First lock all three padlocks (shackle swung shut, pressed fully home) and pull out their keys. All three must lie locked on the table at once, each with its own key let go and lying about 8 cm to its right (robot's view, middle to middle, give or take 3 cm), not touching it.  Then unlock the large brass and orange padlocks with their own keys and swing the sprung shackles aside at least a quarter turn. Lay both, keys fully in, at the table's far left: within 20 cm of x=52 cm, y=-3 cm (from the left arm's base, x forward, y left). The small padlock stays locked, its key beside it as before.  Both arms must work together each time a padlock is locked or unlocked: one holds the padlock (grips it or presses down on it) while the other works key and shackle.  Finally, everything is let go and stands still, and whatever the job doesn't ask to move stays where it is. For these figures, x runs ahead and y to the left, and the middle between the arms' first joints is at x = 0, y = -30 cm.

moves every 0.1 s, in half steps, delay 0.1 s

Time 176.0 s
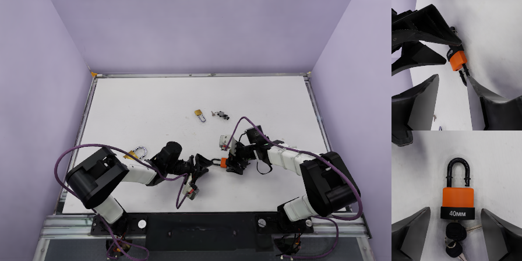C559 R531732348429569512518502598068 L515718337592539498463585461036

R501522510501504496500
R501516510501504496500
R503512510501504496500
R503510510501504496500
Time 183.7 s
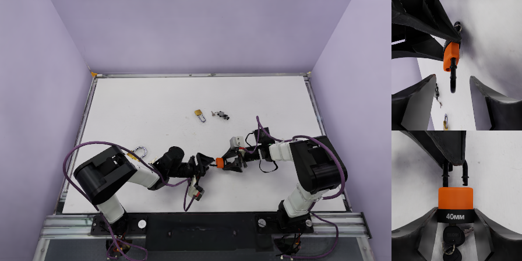C559 R526728345406533493493501600046 L516721342591540513466588468038

L500500500500502500469
L501500498500502500495
L501500498500502500495
L501500498500502500495
L501500498463486496495
L501500498429472492495
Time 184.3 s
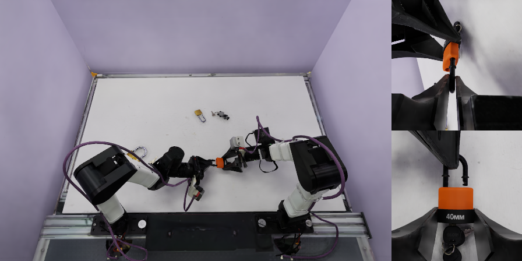C559 R526728345406533493493501600046 L516721342591540513466588467007

L501500498397458489495
L500498494378450489495
R498496499 L498496492369446487495
R497496497 L497496489364444486495
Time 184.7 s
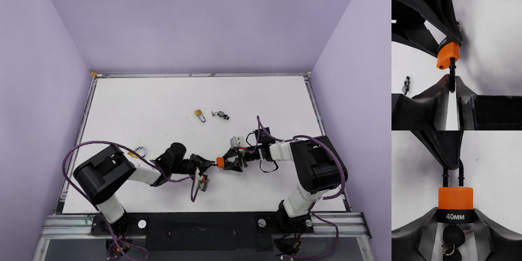C559 R526729346406534494494501600046 L517722343590542512478567429007

R497496497 L497494489364444484495
R497496497 L497494489362442485495
R498496499 L497494489362442485495
L499496490362442485495
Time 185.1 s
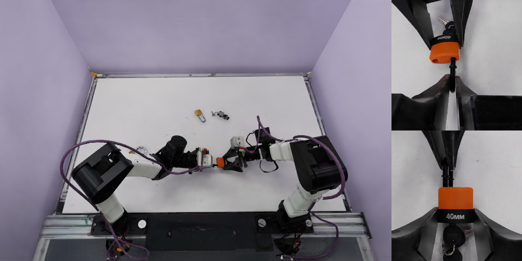C559 R526728346406533494494501600046 L516723343589544511505514401007

L500496492362442485495
L500498492362442485495
L500496492397456489495
L500496494433472493495
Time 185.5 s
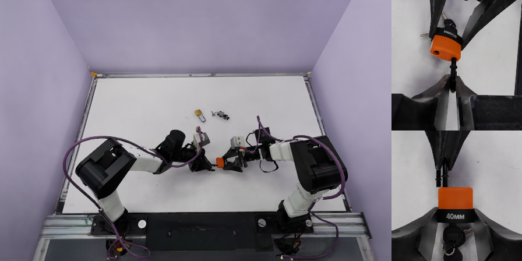C559 R526728346406533493493501600046 L515724343590543508529455416007

L500496494465486496495
L501498496480492498495
L501498496489496499495
L503498495493498498495
